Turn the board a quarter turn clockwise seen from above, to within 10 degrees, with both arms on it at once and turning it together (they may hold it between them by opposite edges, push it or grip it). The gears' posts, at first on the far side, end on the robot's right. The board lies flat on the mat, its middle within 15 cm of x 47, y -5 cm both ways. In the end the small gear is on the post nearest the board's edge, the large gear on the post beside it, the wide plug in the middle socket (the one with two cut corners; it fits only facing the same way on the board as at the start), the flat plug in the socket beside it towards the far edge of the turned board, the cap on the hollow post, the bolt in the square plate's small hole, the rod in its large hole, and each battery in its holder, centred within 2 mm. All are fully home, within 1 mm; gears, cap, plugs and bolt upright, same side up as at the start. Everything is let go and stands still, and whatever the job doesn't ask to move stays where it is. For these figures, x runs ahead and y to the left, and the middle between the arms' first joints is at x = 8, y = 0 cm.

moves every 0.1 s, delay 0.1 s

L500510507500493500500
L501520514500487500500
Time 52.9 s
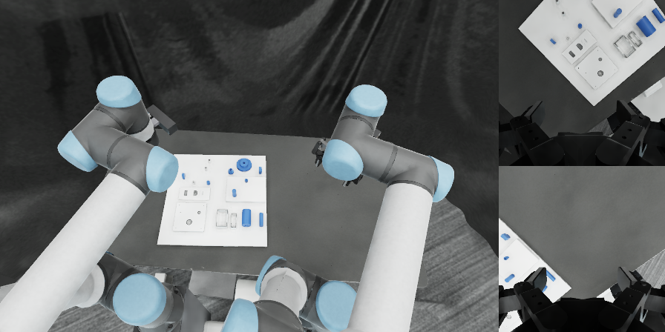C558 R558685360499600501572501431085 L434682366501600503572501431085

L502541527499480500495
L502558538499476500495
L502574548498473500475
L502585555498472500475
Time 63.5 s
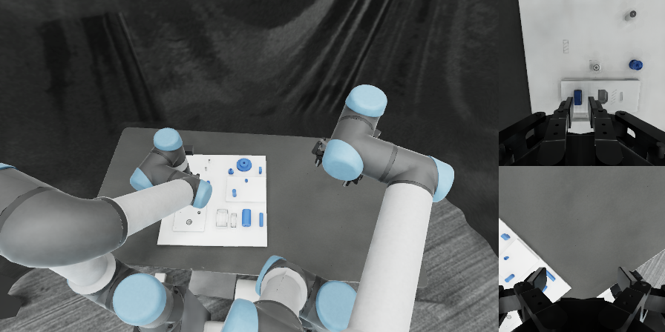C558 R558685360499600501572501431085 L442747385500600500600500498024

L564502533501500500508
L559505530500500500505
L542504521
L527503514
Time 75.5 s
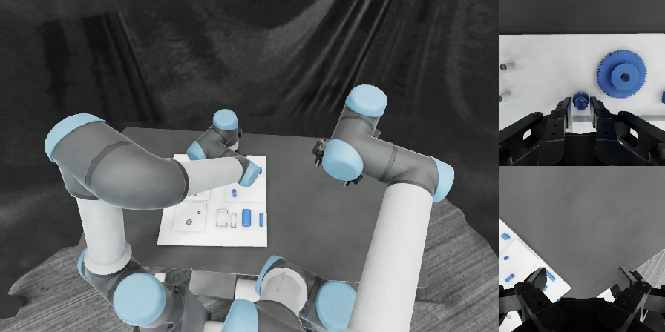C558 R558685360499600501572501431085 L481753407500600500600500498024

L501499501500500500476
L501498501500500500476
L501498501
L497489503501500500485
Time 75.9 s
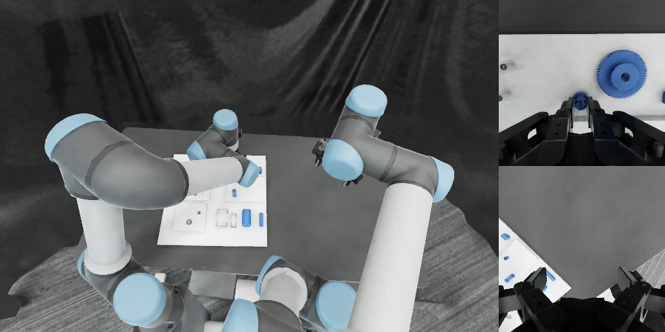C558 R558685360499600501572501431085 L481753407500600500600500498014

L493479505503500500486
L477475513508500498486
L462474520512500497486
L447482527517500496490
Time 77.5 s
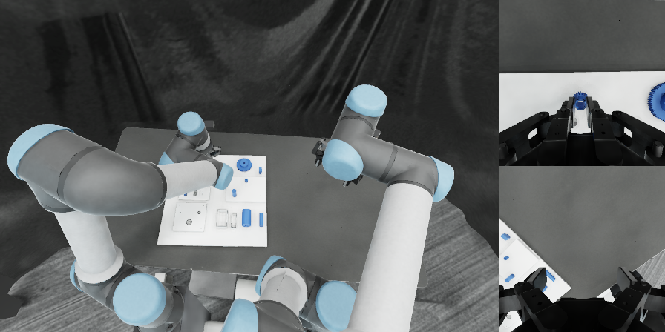C558 R558685360499600501572501431085 L459747418505597524600496497014

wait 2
L502502500501500499490
L502504500
L502505500
L501505500
L502504501
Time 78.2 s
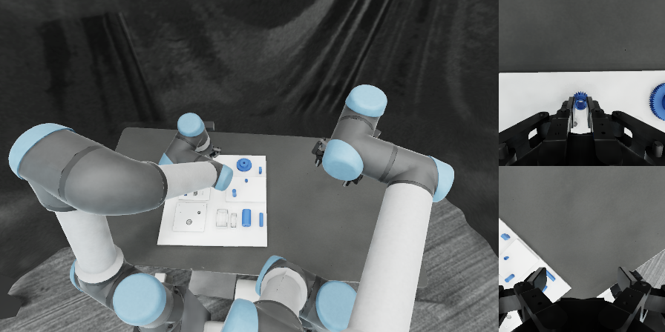C558 R558685360499600501572501431085 L459748418505597524600495497014

L502503502
L502502503495500501490
L502501504491500502490
L503499505486500503490
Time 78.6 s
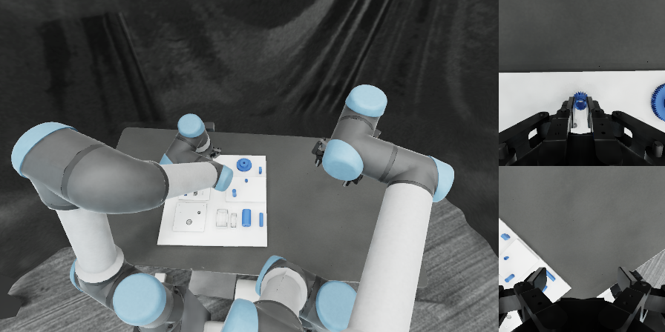C558 R558685360499600501572501431085 L459749418505597522600496497014

L503499505483500504490
L502498505482500504490
L502499505482500504490
L502499504487500503490
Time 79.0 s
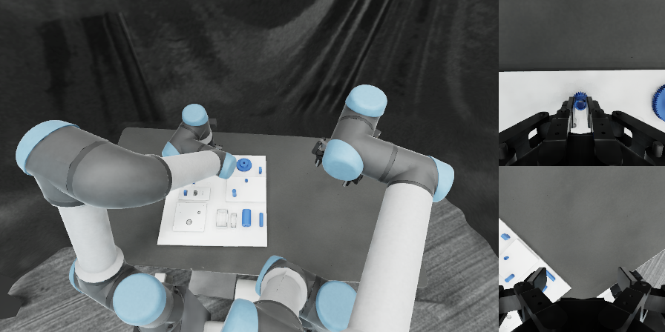C558 R558685360499600501572501431085 L459749419502600508600498497014

L501500503491500502490
L501505502495500501490
L501509502
L501511502
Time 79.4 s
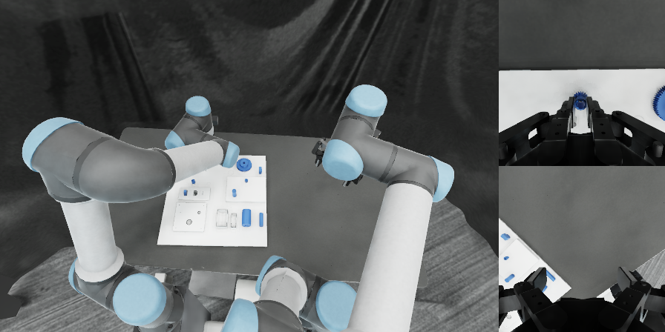C558 R558685360499600501572501431085 L459750419500600501600500497014

L501511502
L501508502
L501505501
L501503501
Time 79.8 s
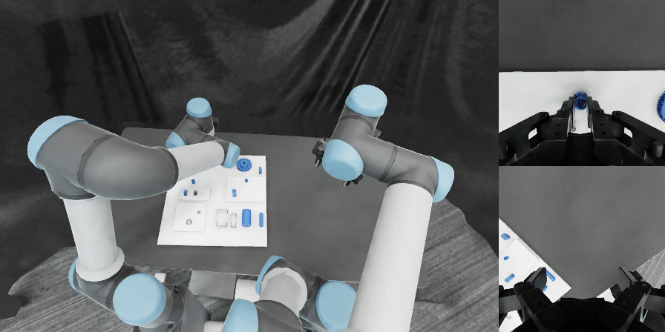C558 R558685360499600501572501431085 L459753419500600500600500497014

hold
hold
hold
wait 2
L500500500500500500514
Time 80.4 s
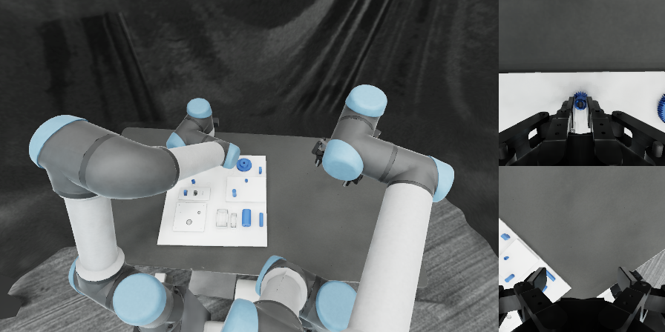C558 R558685360499600501572501431085 L460753419500600500600500497014

L500500500501500500512
L500493500501500500512
L500487500500500500512
L504483499500500500513
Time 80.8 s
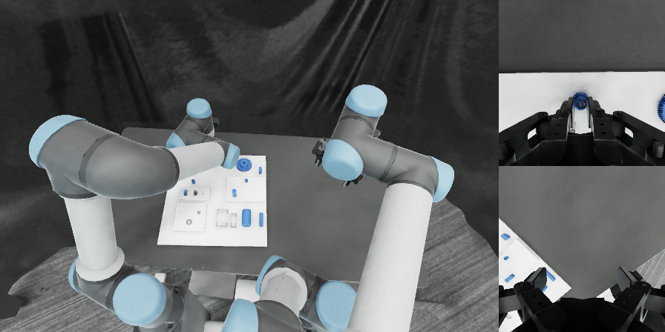C558 R558685360499600501572501431085 L460753419500600501600500497027

L508482499
L526484497500500500514
L543488495500500500514
L561491493500500500521
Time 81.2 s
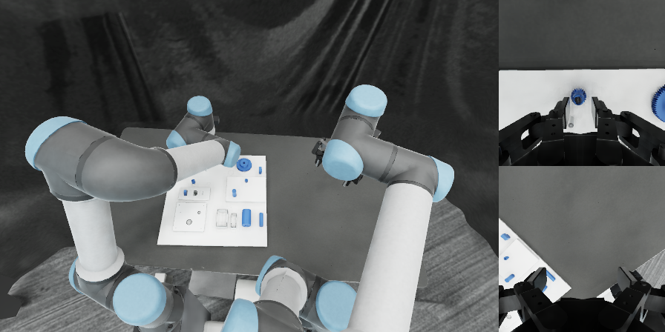C558 R558685360499600501572501431085 L462750419500600500600500497029

L575493491500500500520
L582496489500500500513
L585499488500500500508
L573501490
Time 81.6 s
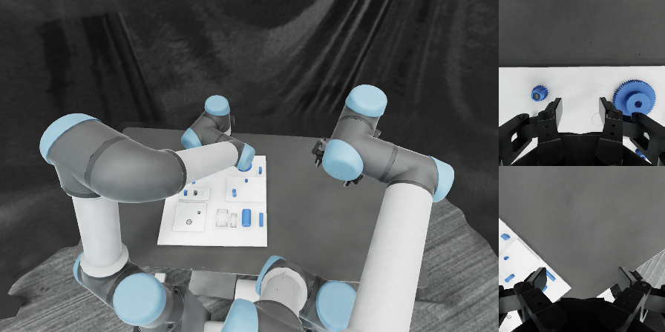C558 R558685360499600501572501431085 L480749417500600500600500498048

L560502491
L541502494
L526501496
L515500498
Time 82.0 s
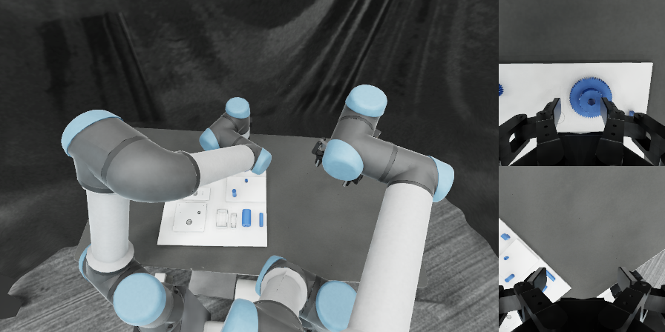C558 R558685360499600501572501431085 L493749416500600500600500498048

L508499499
L505499500
L503499500
hold
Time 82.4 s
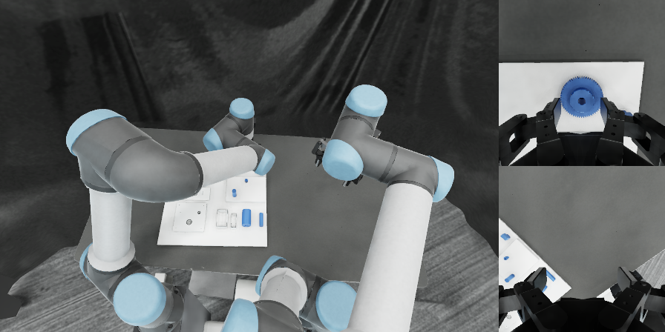C558 R558685360499600501572501431085 L495749416500600500600500498048

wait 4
L499504500
L499507500
L499510500
L499513500
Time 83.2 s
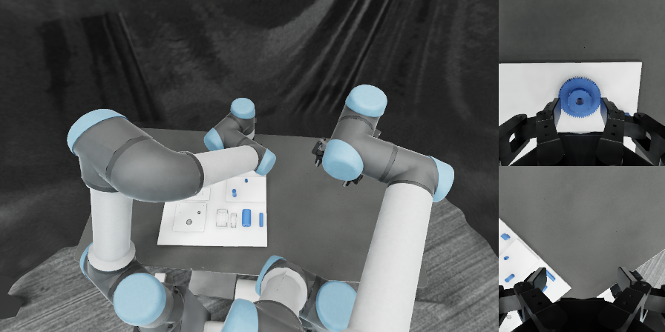C558 R558685360499600501572501431085 L495750416500600500600500498048

L499512500500500500491
L498510499500500500491
L498507499500500500491
L498505499
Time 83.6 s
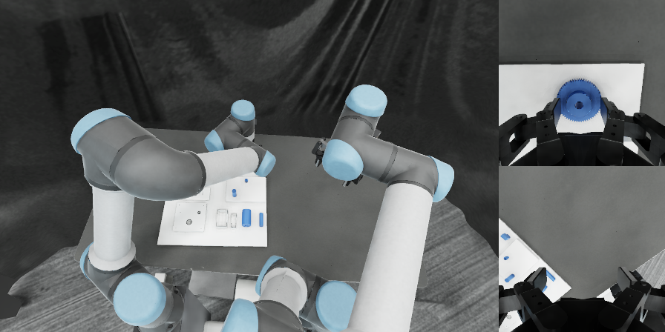C558 R558685360499600501572501431085 L495752416500600500600500498042

L498503499
L498503499
L498502499
L499502499
